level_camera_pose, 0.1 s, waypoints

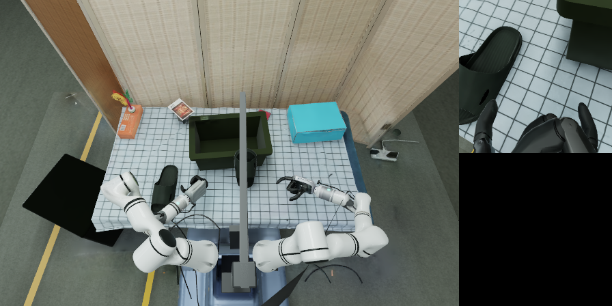R 243 1094 374, -89 -32 -31, -42 34 84, 95, tips -30 71 138, -37 152 143, -34 80 86, -46 80 70, -60 81 55. L -182 1137 432, -28 87 41, 92 12 38, 97, tips 38 70 137, 47 155 140, 45 79 82, 56 80 65, 68 77 50. Camera 1277, 0 89 46, 100 1 0
R561773343411468469458534584095t500500500i500500500m500500500r500500500l500500500 L455784358472587541592512538097t500500500i500500500m500500500r500500500l500500500

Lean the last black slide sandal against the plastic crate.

R561773343410468470459535584102t500501499i500499500 L451784357473588539589507545102
